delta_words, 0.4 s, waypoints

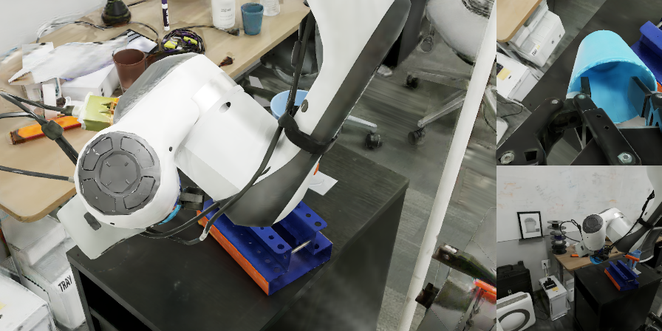R -127 585 613, -7 72 69, 99 13 -4, 43. Camera 735, 0 65 76, 100 0 0

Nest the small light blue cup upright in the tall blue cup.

R right 50 up 50 away 40 tipnear 17 cw 5 tipleft 3 open 23
